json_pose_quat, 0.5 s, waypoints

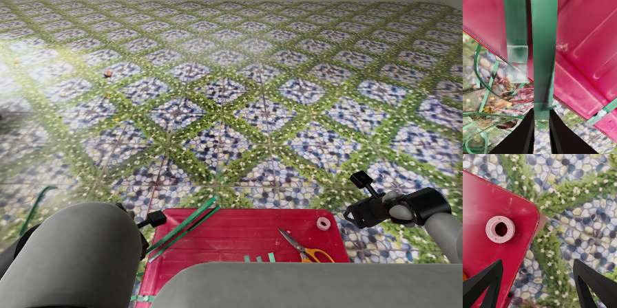R 425 -317 103, 40 17 -90, 41 -91 1, 65. L 311 329 47, -12 -11 -99, -71 -68 16, 13. Base. Camera 63 60 733, 69 1 -72, 1 -100 0
{"right": {"position": [0.425, -0.317, 0.103], "rotation": [0.044, -0.952, -0.208, -0.219], "gripper": 0.065}, "left": {"position": [0.311, 0.329, 0.047], "rotation": [0.075, 0.916, -0.392, -0.032], "gripper": 0.013}, "base": [0.000, 0.000, 0.000]}

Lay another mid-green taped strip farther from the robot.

{"right": {"rotation": [0.043, -0.952, -0.207, -0.220], "gripper": 0.066}, "left": {"position": [0.304, 0.324, 0.049], "rotation": [0.074, 0.899, -0.431, -0.034], "gripper": 0.011}}
